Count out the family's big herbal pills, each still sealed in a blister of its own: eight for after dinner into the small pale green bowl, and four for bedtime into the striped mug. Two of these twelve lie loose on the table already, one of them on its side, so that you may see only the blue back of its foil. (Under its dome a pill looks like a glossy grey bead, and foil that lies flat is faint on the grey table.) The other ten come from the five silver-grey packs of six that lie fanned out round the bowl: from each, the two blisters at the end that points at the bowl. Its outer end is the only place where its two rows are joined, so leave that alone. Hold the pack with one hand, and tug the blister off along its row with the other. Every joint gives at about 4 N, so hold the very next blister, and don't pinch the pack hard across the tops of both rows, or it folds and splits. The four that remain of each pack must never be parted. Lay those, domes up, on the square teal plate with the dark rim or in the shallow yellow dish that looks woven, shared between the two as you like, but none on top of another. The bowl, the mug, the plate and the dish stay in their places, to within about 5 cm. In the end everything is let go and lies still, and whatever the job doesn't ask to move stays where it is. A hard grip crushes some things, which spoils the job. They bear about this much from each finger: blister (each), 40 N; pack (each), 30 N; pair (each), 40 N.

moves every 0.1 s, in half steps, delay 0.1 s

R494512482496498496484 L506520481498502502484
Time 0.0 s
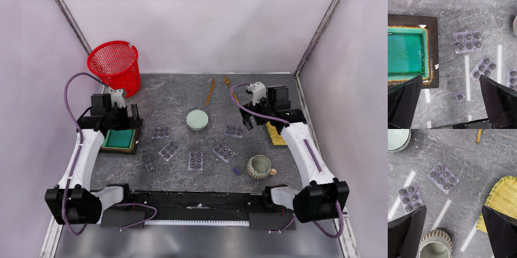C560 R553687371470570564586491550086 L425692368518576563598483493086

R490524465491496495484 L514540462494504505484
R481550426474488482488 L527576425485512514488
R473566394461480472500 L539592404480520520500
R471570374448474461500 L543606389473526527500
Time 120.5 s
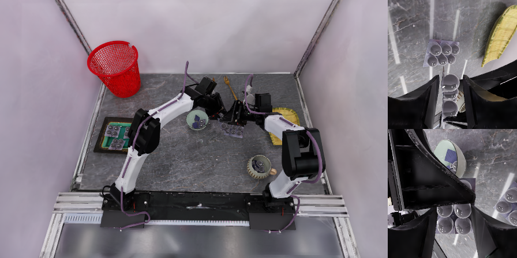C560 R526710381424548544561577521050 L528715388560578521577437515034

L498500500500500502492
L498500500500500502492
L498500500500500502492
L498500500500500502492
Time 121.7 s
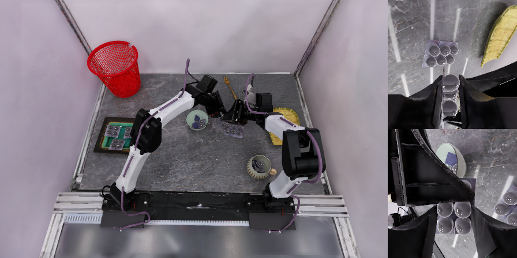C560 R526709382424547546561576522050 L528714390559578519577438514022

R551510505495502494500 L353498535499486550500
R602514518498508478500 L306504525499480572500
R644512536504514463500 L283510504496480583500
R663510544509518447500 L325532481495488567500
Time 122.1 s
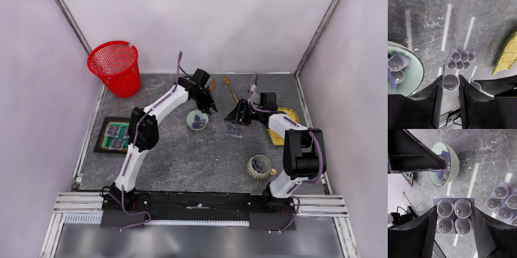C560 R534709383427550547563575519050 L511715396542588522586454521022

R671522541510520435500 L371540477496496545500
R676534535506524423500 L424540479498502524500
R682538534506528417500 L455540490501502514500
R691536537506530415500 L479518506507502505500
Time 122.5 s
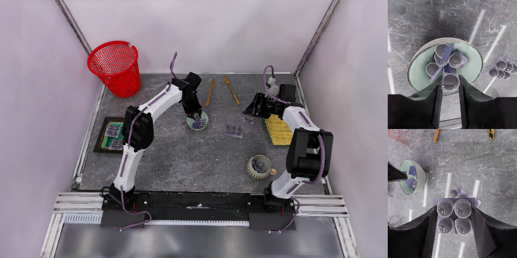C560 R557708390448562559582555516050 L495722392520596518594475525022

R695530541508530415500 L485502510508500501500
R695534543506528421500 L485494510506500501500
R693542545505526427500 L485492508506500501500
R663562542502520443500 L485492508
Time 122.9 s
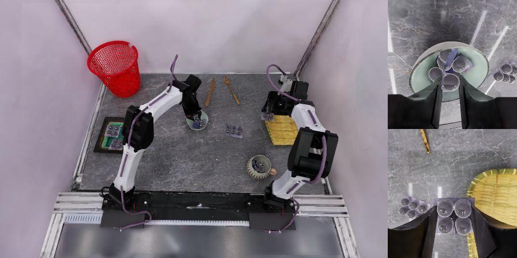C560 R582711395480572567597523505050 L494725392520596519594476525022

R634576537504514455500 L484492506
R589576529505508469500 L484492506
R559576522506504477500 L486492503
R537568512502502484500 L494492503
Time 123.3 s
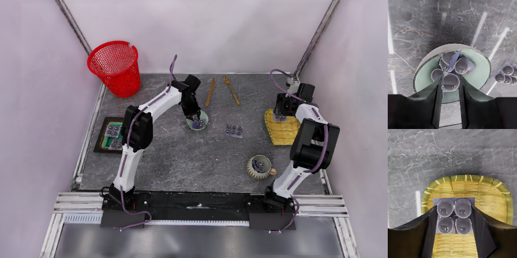C560 R598720399496573568600507499050 L493725393519596521594476524022

R529558509501502488500 L500492498
R527542509501504490500 L504494496
R527536507501504490500 L504496496
R524532504499504490500 L504498496
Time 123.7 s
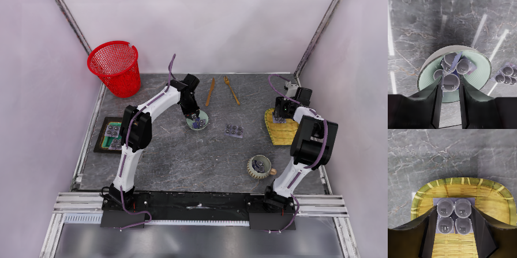C560 R599726400497573569600505500050 L492724394519596522594476524022

R524530500499504490500 L504500496
R522530496497504492500 L504500496
R522528496497504492500 L502500496
R522526496495504492500
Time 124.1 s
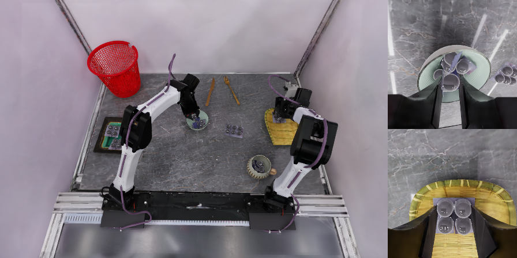C560 R599726401497572570600504500050 L492724394519596522594476524022

R522526498495506492500
R520524496495504494500
R516518496497504494500
R510508497
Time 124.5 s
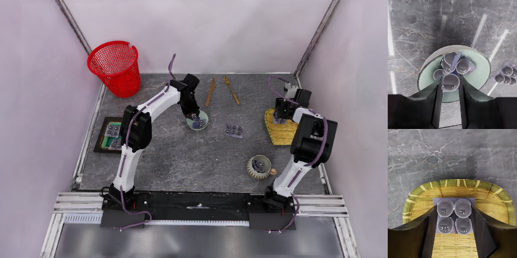C560 R601729400499573568600502499050 L492724394519596522594476524022

hold
R500496502
R498496502
R496498500
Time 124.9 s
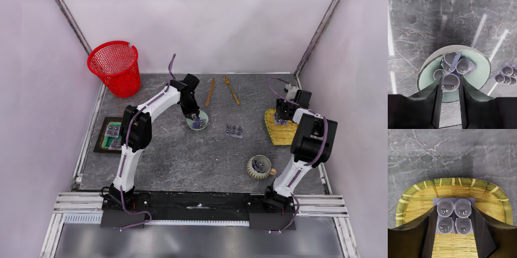C560 R602730400501573568600500498050 L492724394519596522594476524022

R496498500
R496498500
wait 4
R498498500500500502514 L500500500500500500519
R500498500500500502513 L500500500500500500519
R500498500500500502510 L500500500500500500515
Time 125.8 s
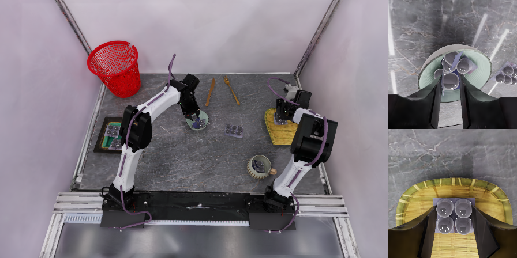C560 R602730400501573568600500498057 L492724394519596522594476524032

hold
R500474500 L500482500
R498450500 L500464500
R467418491498486500500 L521424494501504486500
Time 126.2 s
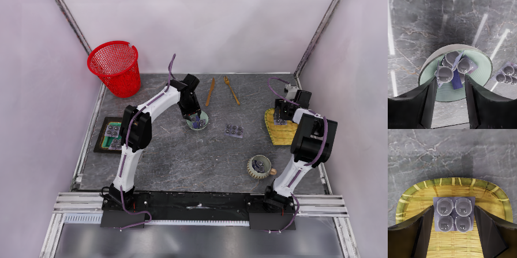C560 R602730400501573568600500498062 L491724393518596521594477524040

R438382486500472498500 L543388492505506471500
R395398474499442494500 L572370479507512449500
R358432464497416494500 L589364467507514433500
R343484453489398495500 L597380464507514433500
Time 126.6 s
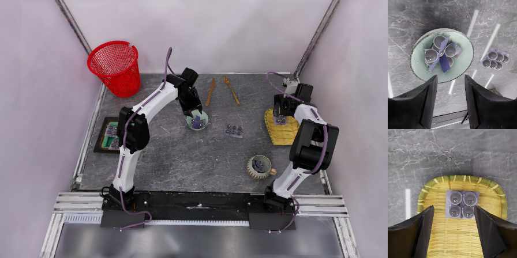C560 R595717398495573568599498510062 L496710392530593522591466521040

R346514445483390496500 L599406466504514437500
R353520440483388496500 L586442477502510456500
R356514444485386495500 L569468485499508470500
R352516446488386497500 L546486493498504482500
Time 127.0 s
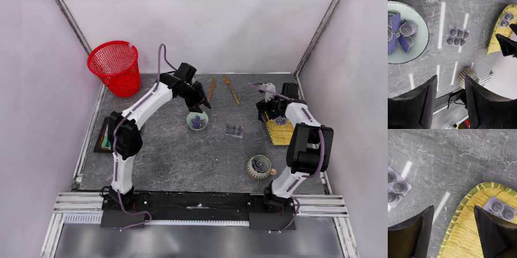C560 R573718392468578553583496556062 L506695387554581523581443515040

R350526443486388497500 L530492501499502488500
R357538438484400500500 L523496506499500490500
R369540439484414500500 L521496508501500490500
R403532451488440501500 L521496508501500492500
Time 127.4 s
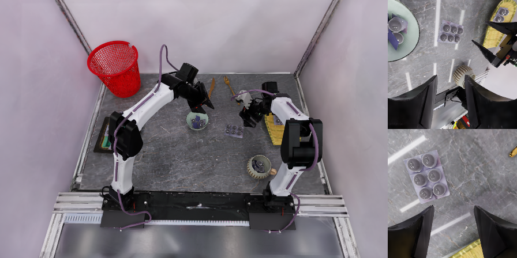C560 R552722386450582528544497590062 L508694385556580521579441515040

R430524463490462503500 L521498508501500492500
R461510476492480505500 L517500506501502494500
R478506484493488507500 L515502505
R484504485493492507500 L510506503
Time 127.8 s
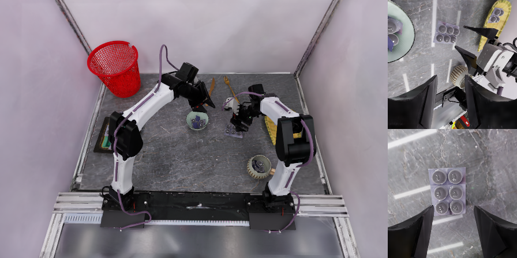C560 R543725383448583517526497596062 L510693386559578522577438514040

R484504485493494507500 L506508503
R484504485493494507500 L504508502
R486504485491494507500 L500510504
R486504485493494507500 L500508504
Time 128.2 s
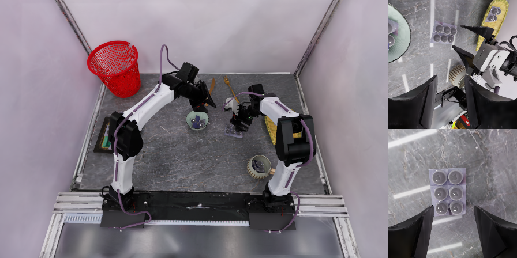C560 R543725382447583516525498597062 L511693386560577522577437514040

R489502487492496505500 L500506502
R491496495
R496496498
R498496502
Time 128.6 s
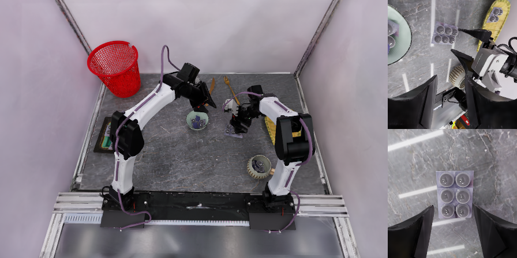C560 R541726380444582512523502597062 L511694386559578521577438514040

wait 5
R496514504
R491526507
R489542507
R489554507
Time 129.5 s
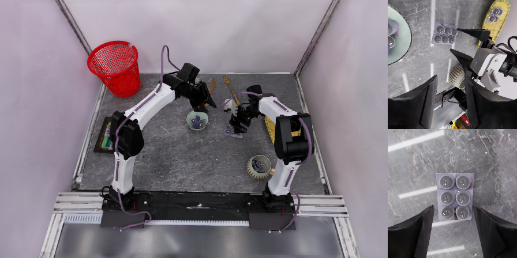C560 R540727381444582511522502597062 L511694386559578521577437514040

R494550503
R500544498
R502528498
R502518500
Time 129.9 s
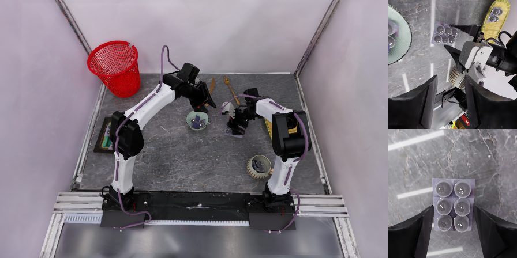C560 R539732382444582511521502598062 L511694386559578521577437514040

R502514496
R503514494
R503514492
R503514492
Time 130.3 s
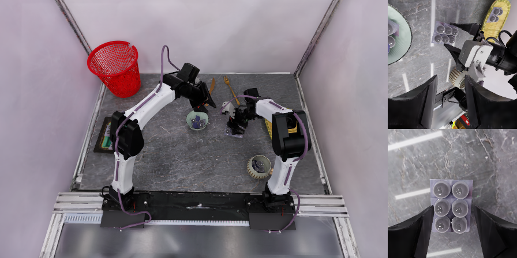C560 R539733383444582512521500598062 L511694386559578521577438514040

R503514492
R504508496
R502504498
hold
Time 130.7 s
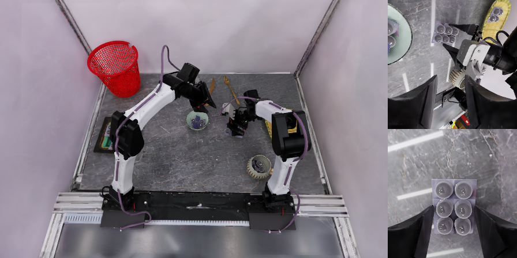C560 R539734382444582512523502597062 L511694386559578521577438514040

hold
R504502500
hold
hold
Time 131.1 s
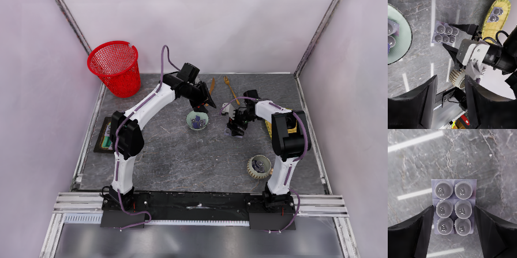C560 R539734382444582512523502597062 L511694386559578521577438514040

hold
hold
hold
R500500500502500500494 L498498500500498500506
R500500500502500500494 L500498500500498500506
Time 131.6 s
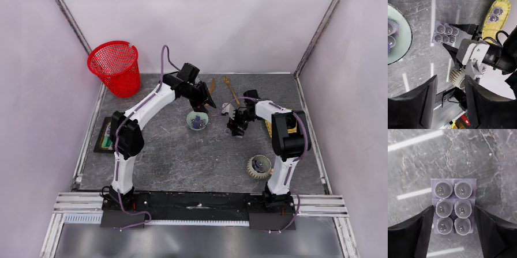C560 R539734382444582512523502597061 L511694386559578521577438514040

R500500500502500500487 L500498500500498500505
R500496502502500500487
R500494502502498500487
R500496502502500500487
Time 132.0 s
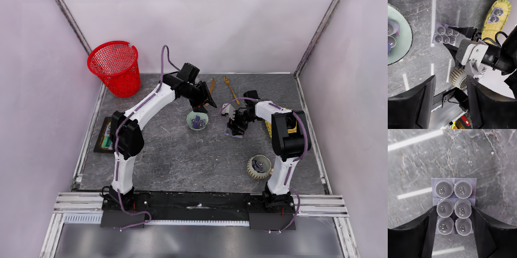C560 R539735381445582512523502597050 L511694386559578521577438514045

R500494502502500500494
R500494502502500500494
R498476502502500500494
R498456502502498500504
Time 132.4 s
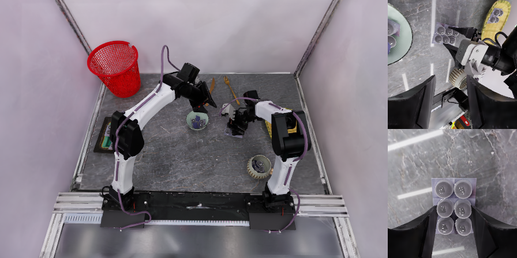C560 R539735381445582512523502597050 L511694386559578522577438515045

R494434503491516511500
R488410503482532524500
R480404506474552539500
R472406503467564552500
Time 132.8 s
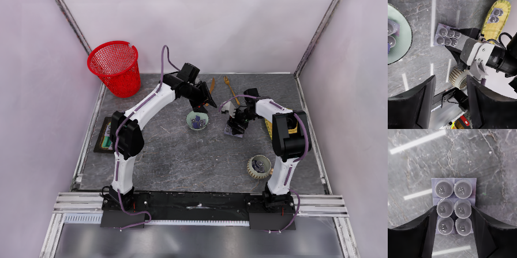C560 R539731381444582511530508595050 L511694386559578522577438515045

R472418501460574558500
R466424503458576562500
R460432502458578564500
R458432504458578564500
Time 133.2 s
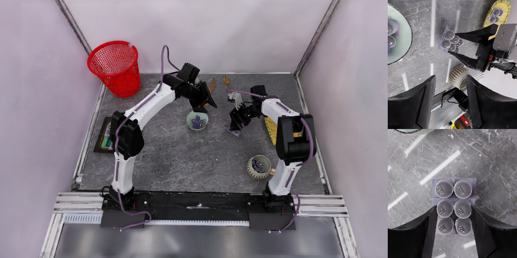C560 R536723380433572519556532576050 L511694386559578522577438515045

R457428510460576564500
R456424518464576564500
R456424522472568559500 L512518501
R456426522477560555500 L524536500
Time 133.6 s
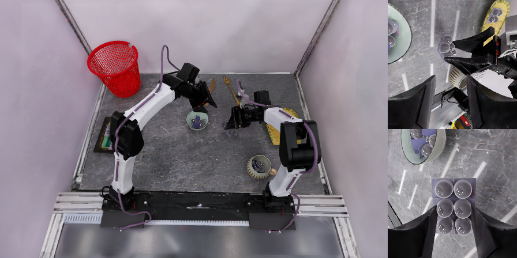C560 R531720378427561531568560541050 L511694386559578522577438515045

R462430526488540541500 L532546501
R466436525499524528500 L534558503
R476448520506512518500 L525552508
R483460514507506511500 L513550513
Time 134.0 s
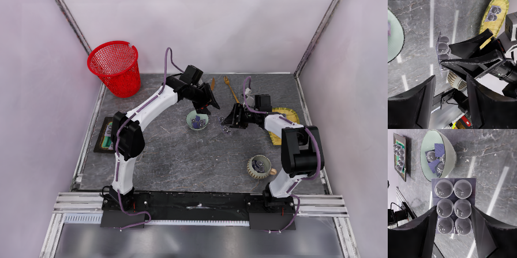C560 R527715379426553541564574520050 L515695385560577522576436513045

R491468511509504507500 L505548514494498505500
R495472511509502505500 L503550512494498505500
R497474510509500505500 L503552510492498505500
R497474508510500503500 L503552510492498505500
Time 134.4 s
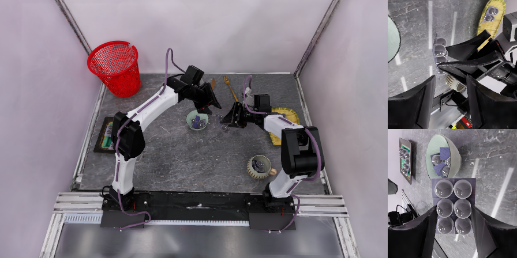C560 R526713380425551542562576518050 L516694385561576524575436512045

R497476508510500503500 L501548508492500505500
R497480506508500503500 L498538504494500505500
R496488504 L498516502
hold
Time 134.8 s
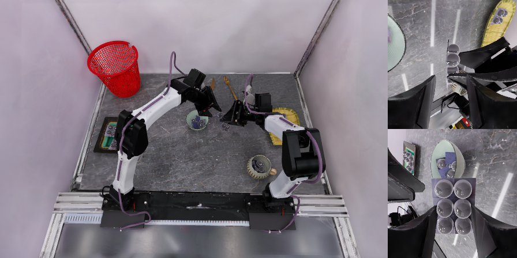C560 R526710381425548545562576521050 L517702386559578521577438515045

R498504496 L500488502
R498504496 L500490502
R500504496 L500490500
R500504496 L500490500
R500504496 L500490500
R500504496 L500490500
R500504498 L500490500
L500490500
L500490500
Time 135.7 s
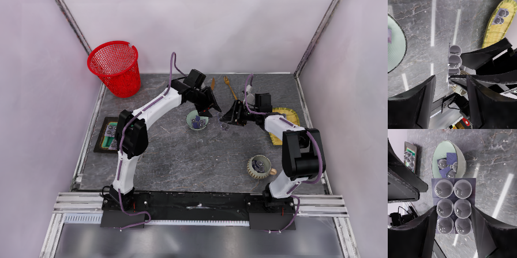C560 R526710381425548545561576521050 L517702386559578521577438515045

L500490500
L502490500
L500492500
L500492500
L500492500
L500492500
L513508505
L523526510
L535542511
L543560510
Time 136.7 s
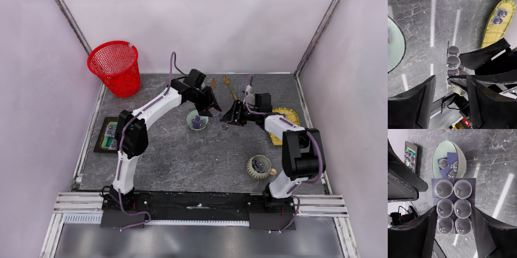C560 R526710381424548545561576521050 L517701386559578522577437514045

L539562506
L531556505
L521538508
L517522512
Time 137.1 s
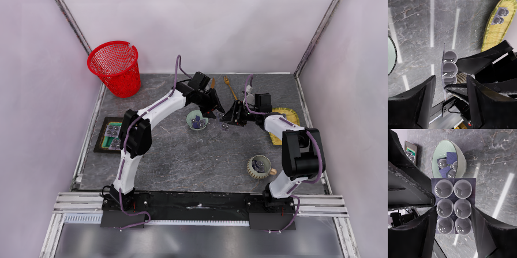C560 R526710381424548545561576521050 L521705386560577521577437512045

L515522513
L511530507496496502500
L508538503494496505500
L508538501494496505500
